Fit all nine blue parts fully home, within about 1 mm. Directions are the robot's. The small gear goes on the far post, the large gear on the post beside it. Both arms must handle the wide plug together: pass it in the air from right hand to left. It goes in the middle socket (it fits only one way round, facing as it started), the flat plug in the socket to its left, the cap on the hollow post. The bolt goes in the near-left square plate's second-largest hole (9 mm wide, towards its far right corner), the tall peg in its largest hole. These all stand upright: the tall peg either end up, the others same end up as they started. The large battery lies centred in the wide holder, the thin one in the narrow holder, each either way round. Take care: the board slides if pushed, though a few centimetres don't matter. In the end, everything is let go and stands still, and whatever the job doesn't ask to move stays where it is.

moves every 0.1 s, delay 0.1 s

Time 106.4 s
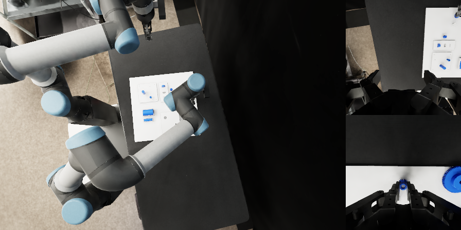C585 R524761304499600500510500401014 L473696366500600500509500400085

R500502499
R500502500
hold
hold
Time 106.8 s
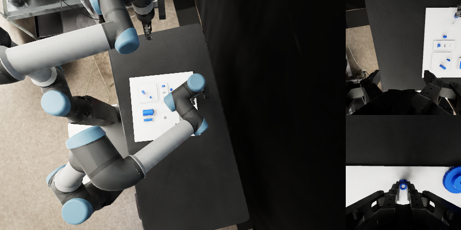C585 R524761304499600500510500401014 L473696366500600500509500400085

hold
hold
R500500500500500500514
R500500500500500500509
R500500500500500500509
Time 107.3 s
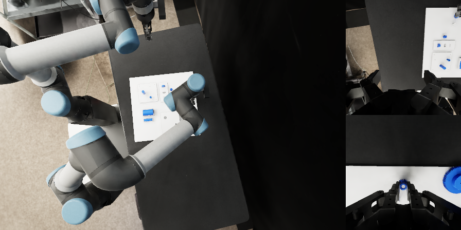C585 R524761304499600500510500401021 L473696366500600500509500400085

hold
R500494500
R500489500
R500484500500500500525
